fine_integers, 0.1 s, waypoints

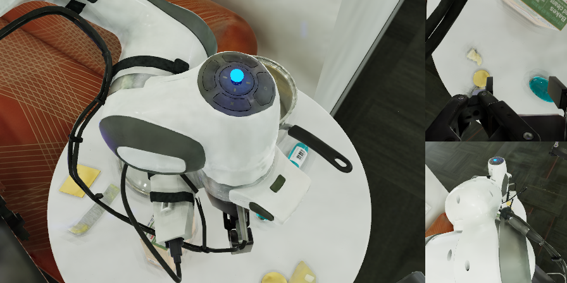R 464 -447 171, 3 0 -100, 54 84 2, 66. Camera 253 -644 875, 34 39 -86, 75 -66 0
46351,-44654,17150,8801,29884,180,6553

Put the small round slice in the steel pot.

48026,-50196,13939,11305,29323,82,6566
